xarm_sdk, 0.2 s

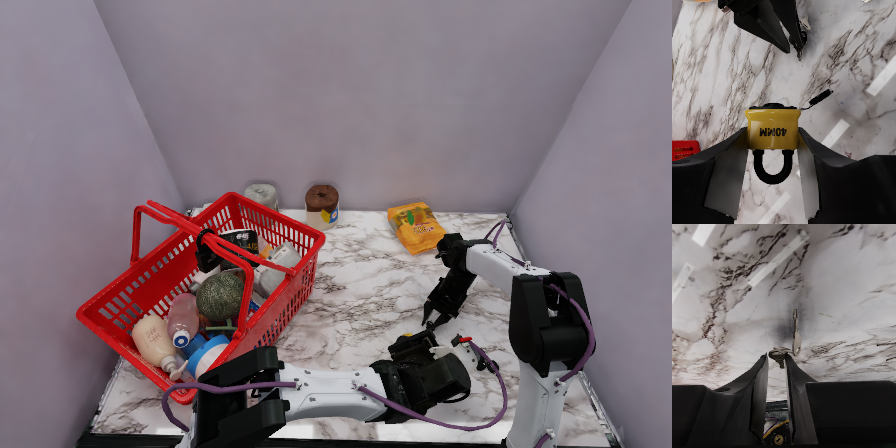R 341 -214 31, -7 13 -99, -64 -77 -6, 17. L 241 -136 100, 78 -35 -51, -62 -54 -58, 44. Camera -79 30 826, 70 1 -72, 2 -100 1
right.set_servo_cartesian([341.0, -214.0, 30.5, -176.8, 8.2, -39.5])
right.set_gripper_position(136)
left.set_servo_cartesian([241.4, -135.9, 99.7, -131.5, -39.6, -84.8])
left.set_gripper_position(357)

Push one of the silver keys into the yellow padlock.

right.set_servo_cartesian([329.7, -214.4, 16.5, -180.7, 7.3, -40.6])
right.set_gripper_position(10)
left.set_gripper_position(243)
